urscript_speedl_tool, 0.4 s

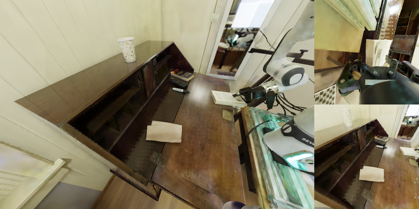R 541 499 540, -85 52 8, -52 -85 0, 88. Camera 454, -3 69 72, 100 5 0

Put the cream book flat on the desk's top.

speedl(in_tool([-0.002, 0.000, 0.000, 0.00, 0.00, 0.00]), a=5)
rq_move(0)
